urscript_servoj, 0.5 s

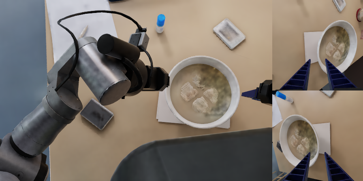R joints 8 -40 -20 -126 -68 88 -62, 284 -291 148, 37 37 -85, -22 -86 -46, 36. L joints -42 20 -34 -104 48 86 44, 345 -61 145, 14 -50 -85, -23 -86 47, 38. Camera 135 28 885, 26 -3 -96, -12 -99 0
servoj([0.1441, -0.6919, -0.3466, -2.1930, -1.1838, 1.5389, -1.0902]) # right
rq_move(165) # right
servoj([-0.7251, 0.3551, -0.5952, -1.8222, 0.8397, 1.4939, 0.7611]) # left
rq_move(162) # left

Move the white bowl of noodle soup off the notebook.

servoj([0.1473, -0.6893, -0.3441, -2.1908, -1.1816, 1.5364, -1.0923]) # right
servoj([-0.7336, 0.3662, -0.6141, -1.8197, 0.8505, 1.4765, 0.7501]) # left
rq_move(166) # left
